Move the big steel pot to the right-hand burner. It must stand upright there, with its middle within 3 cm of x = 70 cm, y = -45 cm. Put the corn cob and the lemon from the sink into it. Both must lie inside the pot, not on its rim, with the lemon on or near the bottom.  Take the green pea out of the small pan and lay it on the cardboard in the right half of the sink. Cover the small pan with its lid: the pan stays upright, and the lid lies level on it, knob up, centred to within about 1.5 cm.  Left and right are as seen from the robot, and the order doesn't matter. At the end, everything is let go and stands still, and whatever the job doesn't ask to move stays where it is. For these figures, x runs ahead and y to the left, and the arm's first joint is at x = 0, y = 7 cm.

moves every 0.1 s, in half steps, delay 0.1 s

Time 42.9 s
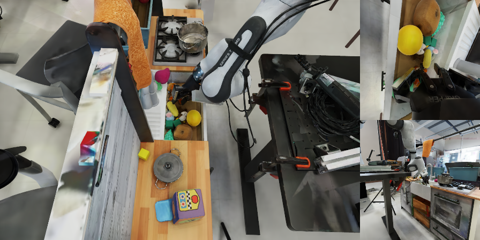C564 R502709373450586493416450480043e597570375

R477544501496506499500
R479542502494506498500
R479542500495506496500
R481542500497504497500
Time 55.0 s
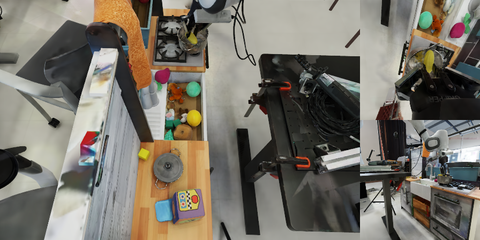C564 R517676434479598501406480472027e601542375

R476538517505500504490
R477536518505500504490
R478536516505500504490
R478536516505500504490
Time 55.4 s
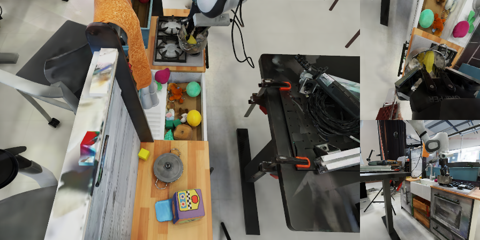C564 R516680434479598501406480472027e601545375

R478536516505500504490
R480532517505500504490
R481528515505500504490
R481522515505500504490
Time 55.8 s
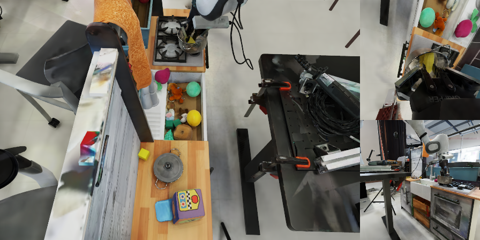C564 R516683434479598500406480472027e600548376

R481518515505500504490
R481516515507500504490
R483516514505500504490
R489514509
